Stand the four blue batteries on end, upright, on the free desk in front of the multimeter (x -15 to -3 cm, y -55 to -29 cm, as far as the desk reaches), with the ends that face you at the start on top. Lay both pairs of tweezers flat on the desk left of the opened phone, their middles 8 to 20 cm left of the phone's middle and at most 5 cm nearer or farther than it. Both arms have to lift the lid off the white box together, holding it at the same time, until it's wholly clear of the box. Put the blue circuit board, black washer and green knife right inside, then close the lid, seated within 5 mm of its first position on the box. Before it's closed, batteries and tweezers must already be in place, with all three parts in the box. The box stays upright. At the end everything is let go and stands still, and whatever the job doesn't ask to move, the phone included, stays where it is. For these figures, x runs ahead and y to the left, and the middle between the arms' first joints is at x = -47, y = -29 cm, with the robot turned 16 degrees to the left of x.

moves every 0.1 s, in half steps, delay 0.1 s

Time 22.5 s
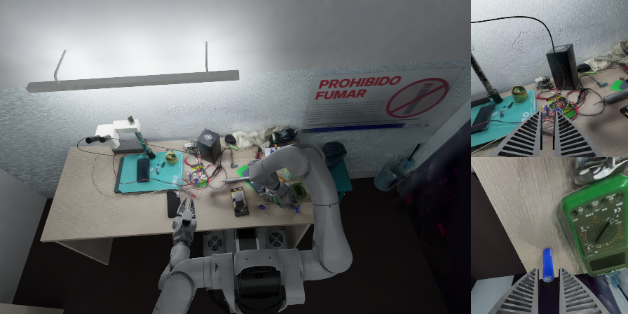C559 R564827375551586494513499599027e556689359 L432800372496537593596527494017e413749212

R466438592525522518500
R463430602527524518500
R461430602527526518500
R463430600527526520500
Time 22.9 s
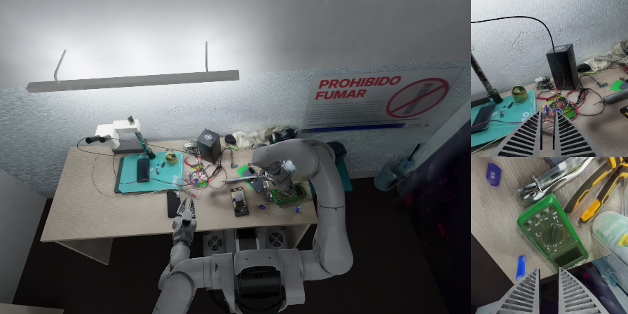C559 R558815392542591501528485595025e560681356 L432800372496537593596527494017e413749212

R465430600527524518500
R467430602527524518500
R469430602527524518500
R473430602527526518500
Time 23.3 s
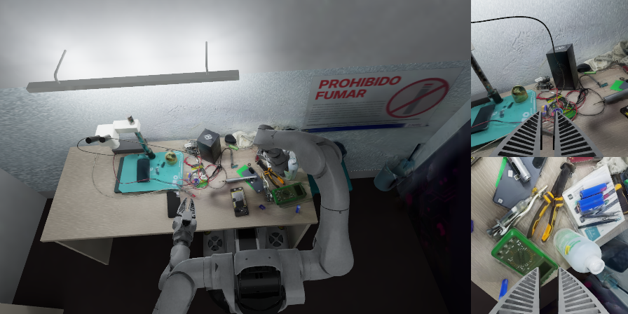C559 R549802411530595512546475585025e563677354 L432800372496537593596527494017e413749212

R473430602527526518500
R483456575523520514500
R491480545517514509500
R492492536515512509500
